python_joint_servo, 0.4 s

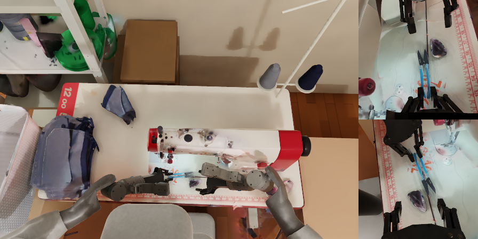R joints -9 53 -19 -114 10 21 53, 286 -113 65, 12 71 -69, 99 -16 0, 63. L joints -8 49 54 -115 5 15 -23, 305 5 32, 33 -73 -60, -91 -6 -42, 14. Camera 78 -42 1167, 39 2 -92, 4 -100 0
right.servo_j([-0.155, 0.925, -0.339, -1.989, 0.169, 0.365, 0.925])
right.gripper.move(0.063)
left.servo_j([-0.136, 0.854, 0.946, -2.004, 0.083, 0.254, -0.406])
left.gripper.move(0.014)

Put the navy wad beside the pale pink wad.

right.gripper.move(0.064)
left.servo_j([-0.119, 0.966, 0.884, -2.063, 0.016, 0.217, -0.420])
left.gripper.move(0.000)
